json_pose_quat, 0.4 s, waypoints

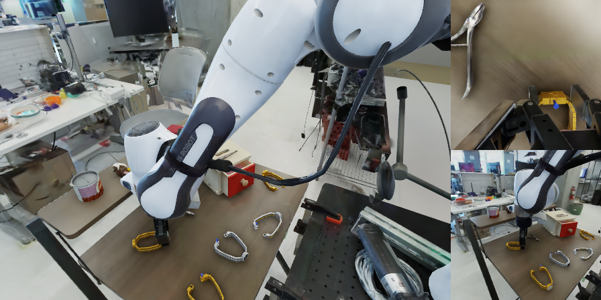R 645 128 20, 0 0 -100, -70 71 0, 42. Camera 272 421 611, 43 -71 -56, -86 -52 0
{"arm": {"position": [0.645, 0.128, 0.020], "rotation": [0.001, 0.381, -0.925, 0.000], "gripper": 0.042}}

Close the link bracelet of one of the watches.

{"arm": {"position": [0.646, 0.128, 0.020], "rotation": [0.001, 0.381, -0.925, -0.004], "gripper": 0.070}}
